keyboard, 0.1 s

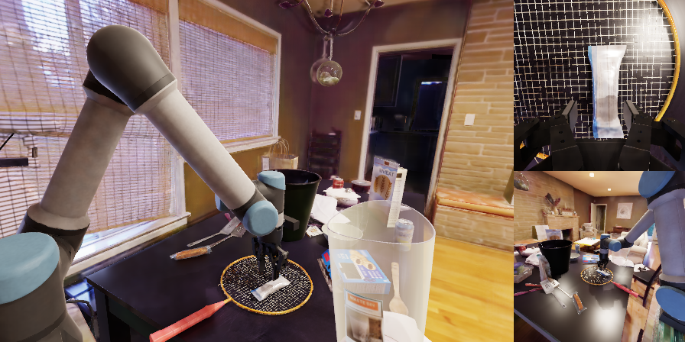R 44 471 719, -1 100 0, 66 0 -75, 50. Camera 545, 0 22 98, 100 -2 0

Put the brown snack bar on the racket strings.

> a24 r1 w16 e2 x1
